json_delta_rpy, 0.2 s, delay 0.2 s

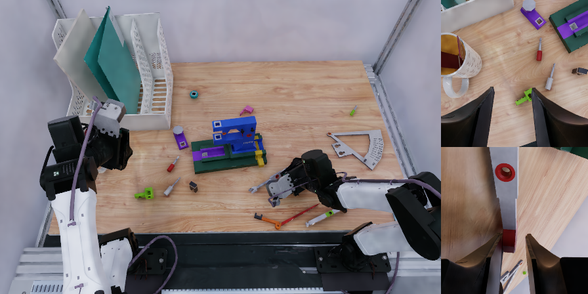R 288 -190 25, 63 33 -70, 59 38 71, 23. L 229 302 238, 78 -26 -57, -34 -94 -4, 37. Camera -200 51 920, 53 0 -85, -1 -100 -1

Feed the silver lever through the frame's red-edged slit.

{"right": {"position": {"x": -3.5, "y": -2.0, "z": 3.4}, "rotation": {"roll": 0.0, "pitch": 0.1, "yaw": 0.2}}, "left": {"grip": 0.43}}
